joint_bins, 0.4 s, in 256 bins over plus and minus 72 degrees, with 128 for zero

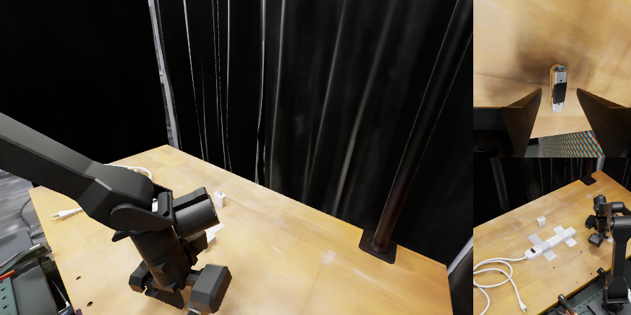R joints -33 112 66 -30 12 -52, 307 -242 36, 9 -30 -95, 28 -91 31, 55. Camera 206 -429 438, 70 57 -44, 63 -78 0

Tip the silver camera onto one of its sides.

127 130 127 130 128 128 33
